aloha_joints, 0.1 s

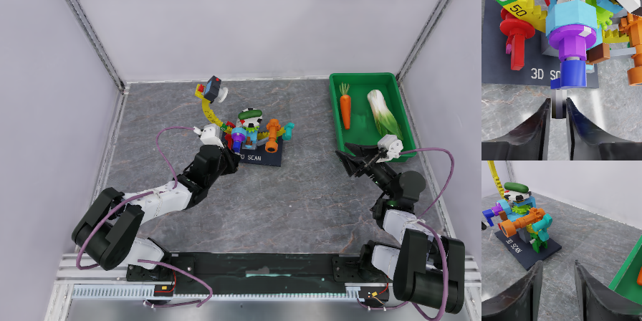R joints -14 65 11 70 -53 12, 295 -234 202, 75 64 15, 65 -76 0, 33. L joints -34 82 33 23 -10 -37, 327 82 103, 83 -37 -43, -13 -86 49, 15. Camera -149 24 948, 48 4 -88, 1 -100 -4
[-0.601, 1.435, 0.579, 0.410, -0.183, -0.651, 0.19, -0.245, 1.139, 0.187, 1.214, -0.932, 0.209, 0.40]

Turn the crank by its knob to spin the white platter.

[-0.555, 1.392, 0.578, 0.375, -0.187, -0.640, 0.00, -0.245, 1.139, 0.187, 1.214, -0.932, 0.209, 0.40]
